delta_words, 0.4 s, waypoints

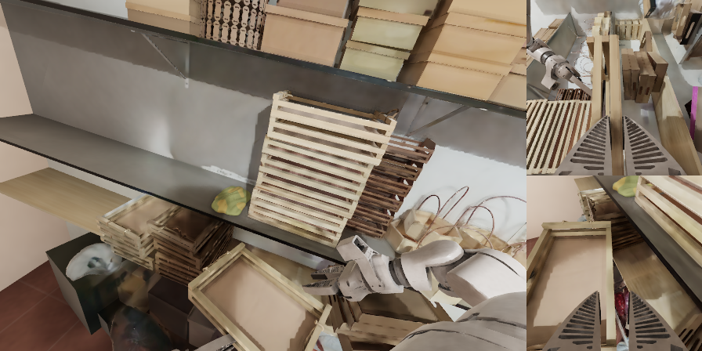R 251 532 401, -47 79 38, 62 0 78, 47. L 41 627 272, 84 -4 55, 3 100 2, 20. Base. Head -29 31. Camera 925, 9 46 88, 98 -20 0

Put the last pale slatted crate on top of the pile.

R right 77 up 4 near 34 tipaway 2 cw 10 tipleft 3 open 1 L left 49 up 17 away 15 tipaway 1 ccw 2 tipleft 1 close 20
